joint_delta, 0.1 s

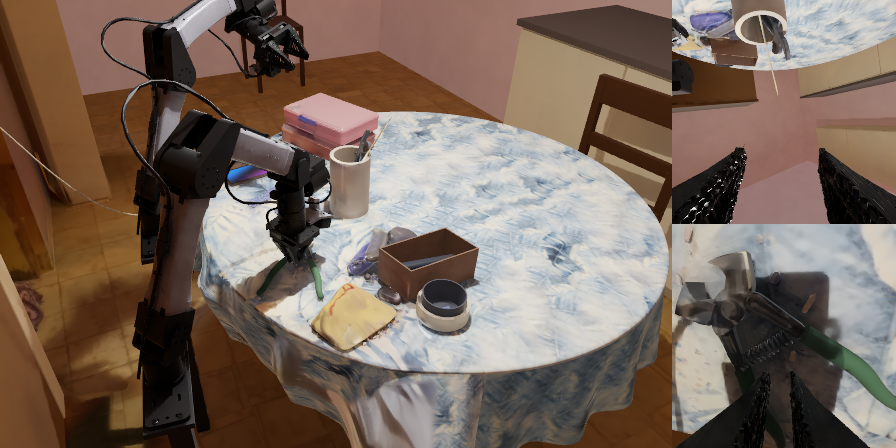R joints 39 115 79 -53 -2 5, 287 9 31, 1 4 -100, 55 -83 -3, 19. L joints 38 113 131 -93 65 -96, 388 340 359, 63 -65 -42, 75 64 16, 59. Camera 103 -906 770, 24 79 -57, 96 -29 0

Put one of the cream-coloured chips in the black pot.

R494499509508511513499 L500500500500500500499
